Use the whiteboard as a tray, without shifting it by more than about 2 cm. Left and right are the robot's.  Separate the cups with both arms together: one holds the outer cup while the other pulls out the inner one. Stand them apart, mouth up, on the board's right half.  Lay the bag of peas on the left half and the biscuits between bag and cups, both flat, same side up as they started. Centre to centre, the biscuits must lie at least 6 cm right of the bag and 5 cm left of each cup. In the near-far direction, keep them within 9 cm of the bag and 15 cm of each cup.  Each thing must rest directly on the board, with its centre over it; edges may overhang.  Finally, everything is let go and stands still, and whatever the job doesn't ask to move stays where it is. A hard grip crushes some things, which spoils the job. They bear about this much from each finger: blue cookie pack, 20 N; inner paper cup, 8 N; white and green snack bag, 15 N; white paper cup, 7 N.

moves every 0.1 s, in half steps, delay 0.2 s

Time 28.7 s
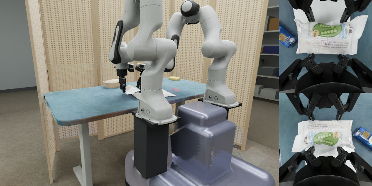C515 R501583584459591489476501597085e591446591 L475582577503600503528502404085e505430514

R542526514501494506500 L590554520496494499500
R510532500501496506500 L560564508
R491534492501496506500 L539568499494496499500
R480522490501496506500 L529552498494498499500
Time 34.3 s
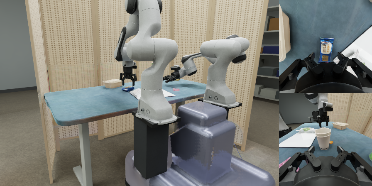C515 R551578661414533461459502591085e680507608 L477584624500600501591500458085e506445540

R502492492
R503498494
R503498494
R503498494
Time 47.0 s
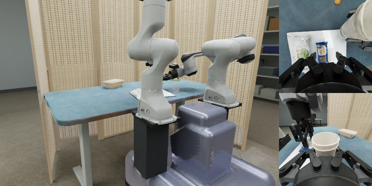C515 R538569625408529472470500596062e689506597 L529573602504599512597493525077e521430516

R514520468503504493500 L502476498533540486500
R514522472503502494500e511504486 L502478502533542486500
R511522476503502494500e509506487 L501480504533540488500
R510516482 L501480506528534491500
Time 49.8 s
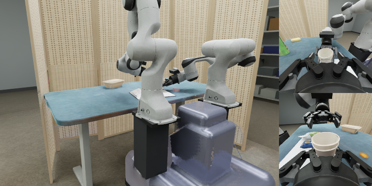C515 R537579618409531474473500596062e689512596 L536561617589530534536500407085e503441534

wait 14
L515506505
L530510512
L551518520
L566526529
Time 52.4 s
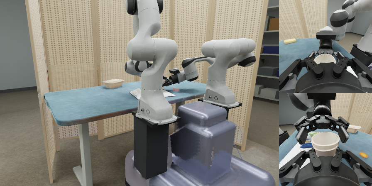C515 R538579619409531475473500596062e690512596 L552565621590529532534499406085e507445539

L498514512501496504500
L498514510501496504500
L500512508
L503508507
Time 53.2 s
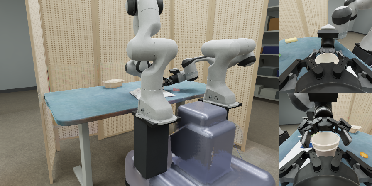C515 R538579618409532474473500596062e690512596 L552567623589531534535500406085e507446540

hold
hold
L498498498500500500480
L499498496500500500480
L499498496500500500484
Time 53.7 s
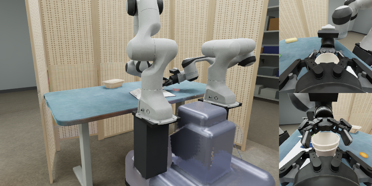C515 R538579618409532474473500596062e690512596 L552567623589531534535500406081e507446540

L499498496500500500492
L499498496
L499498496
L499492496
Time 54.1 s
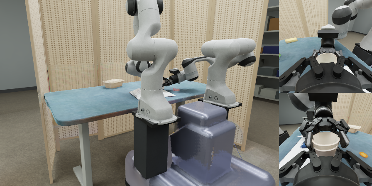C515 R538579619409532474473500596062e690512596 L552566623589531534535500406064e507445539

L499486494
L497470493
L498456491
L498434489
L498418489
L498406487
L499400485
L499406484
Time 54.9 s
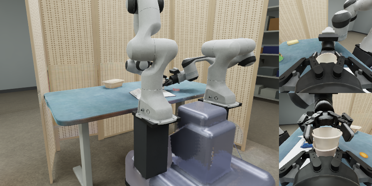C515 R538579618409532474473500596062e690512596 L552559624589530535536502407064e508442536

L501414482494502499500
L502432480494502501500
L502448478492502500500
L503468476492504500500
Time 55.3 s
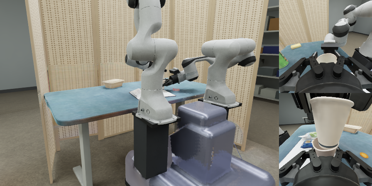C515 R538579618409532474473500596062e690512596 L551547626589529536537503407064e509437529

L503484476492504500500
L503492476492504500500
L502494478492502500500
L502494478492502500500
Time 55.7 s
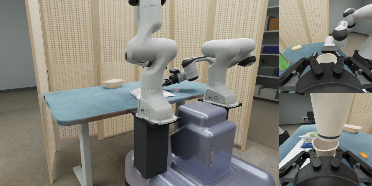C515 R538579618409532474473500596062e690512596 L551544625589529536537503407064e510435526

L502494480492502500500
L501492482494502501500
L500492488
L499494494
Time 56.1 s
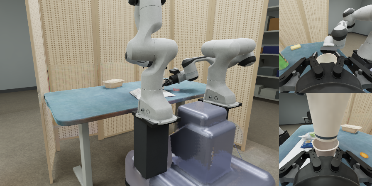C515 R538579618409532474473500596062e690512596 L552544624589530535536501407064e510435525

L498498498
hold
L498504502
L498504502
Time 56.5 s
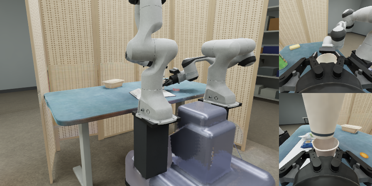C515 R538579618409532474473500596062e690512596 L552543623589530534536500407064e510434524

L498502502
hold
hold
hold
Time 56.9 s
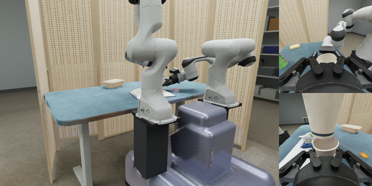C515 R538579618409532474473500596062e690512596 L552543622589530534536500407064e510434524

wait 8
R500502500 L506502489
R500504500 L510502478
R500504500 L519502455
R500506500 L525498436
R500504500502500500522 L531492412
R498502502502500500522 L536486397
R498500502502500500520 L540482388506496501500
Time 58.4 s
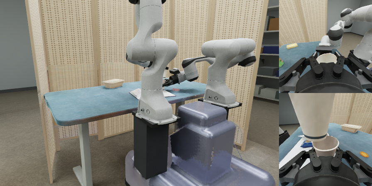C515 R538580618409532474473500596065e690512596 L555545616590531532534498406064e511433521

R498498502500500500512 L541482384506496501500
L536504397506494501500
L530528410506494501500
R513494507 L519556443506494501500
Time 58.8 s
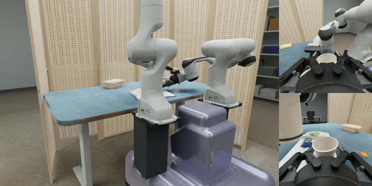C515 R538580618409532474473500596085e690512596 L561546599590530531533498406064e513429514

R529490510 L510576467504494501500
R554480517 L504588491504494501500
R576470519 L504600503
R594456520 L502600511
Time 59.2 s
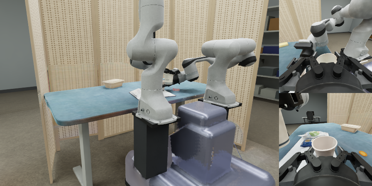C515 R541579620408531475474500597085e693511592 L563555592590531532534499406064e513431517

R602444518 L501596516
R596428511e550442398 L500578522
R585416504e541440402 L499564524
R566418497 L497540524504496499500
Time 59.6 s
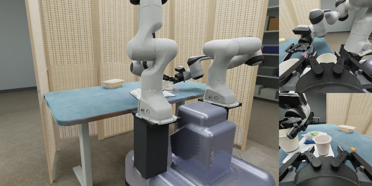C515 R553574626408531476474498597085e698508582 L563566590590531532534498406064e511435526

R553426492495498495500 L496522522504496499500
R531452486493498495500 L496510520506494499500
R516474481493496495500 L495504517506494499500
R504488478491496496500 L495504515506494499500
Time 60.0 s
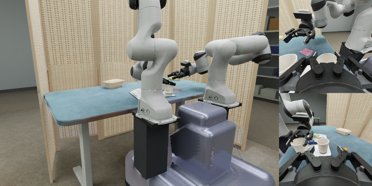C515 R562563628408531477475496597085e703504571 L564571591590531531533498406064e511439532

R500494480491496496500 L495504513504496499500
R499494484491498496500 L498504512
R501494484493498497500 L498504508
R500494488494498497500 L501504506
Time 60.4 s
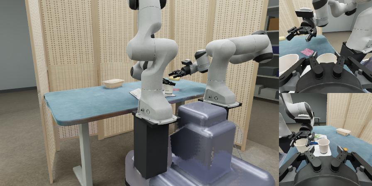C515 R563562627408531476474497597085e703502569 L563571592589531533535500406064e510439532

R502496492 L502504502
R503498496 L502504500
L502504500
hold
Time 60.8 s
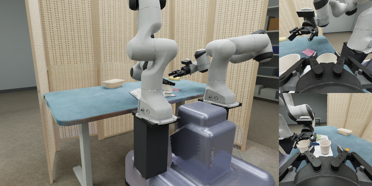C515 R563561626408531475473499596085e703501569 L563571593589529534535500406064e510439533

hold
hold
hold
hold
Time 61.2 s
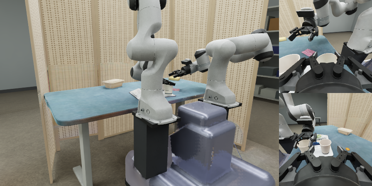C515 R563562625409532475473500596085e703500569 L563571593589529534535500406064e510440533

L498502500500500502520
L498502500500500502520
L498500500500500502517
L500496500500500502509
L498478500
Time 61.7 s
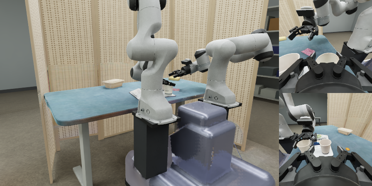C515 R563562625409532475473500596085e703500569 L563572593589530534535500406084e510440533

L496464497
L489436494
L483412491
L460396484493500513500
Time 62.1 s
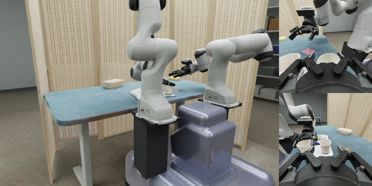C515 R563562625409532475473500596085e703500569 L563571594589530534535501406085e511438531

L439390476487500526500
L416402473479500543500
L402414471475500554500
L390426470473498566500
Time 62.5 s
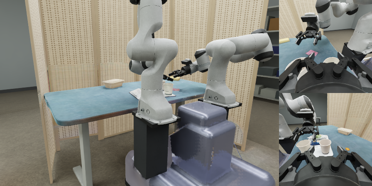C515 R563561625409532475473500596085e703500569 L556560596586540532535502406085e512432519

L383436471472496572500
L381444473471496576500
L381450473471496576500
L387456474472494572500
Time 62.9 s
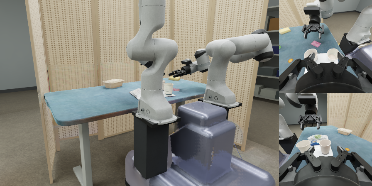C515 R563561626408531475473499596085e703500569 L539552596566571524533501405085e516426500

L390462479474492568500
L403468483478492559500
L415472487482492551500
L441482489487492534500
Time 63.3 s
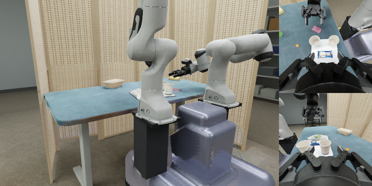C515 R563561626408531475473499596085e703500569 L522546594535593513531501405085e518424489

L464490487490494520500
L479496484494494511500
L483498480495494507500
L485498481495494507500
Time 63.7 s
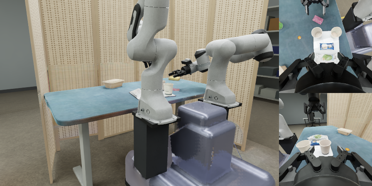C515 R563561626408531475473499596085e703500569 L518544595526596511532502405085e519424488

L485498481495494507500
L489496482495496505500
L493496484
L496496487
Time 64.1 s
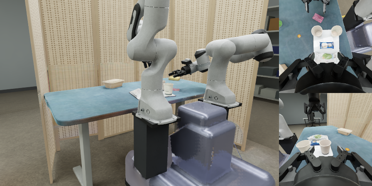C515 R563561626408531475473499596085e703500569 L517544594524597510534501406085e520424488

L500498492
L501500494
hold
hold
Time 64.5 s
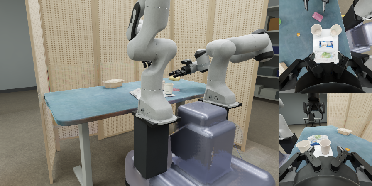C515 R563561626408531475473499596085e703500569 L516544593523597509534501406085e520424486

hold
hold
hold
hold
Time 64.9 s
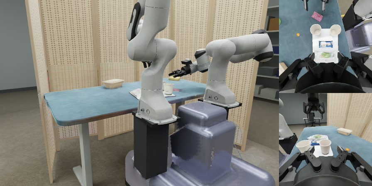C515 R563561626408531475473499596085e703500569 L516544592523597509534501406085e521424486

hold
hold
hold
hold
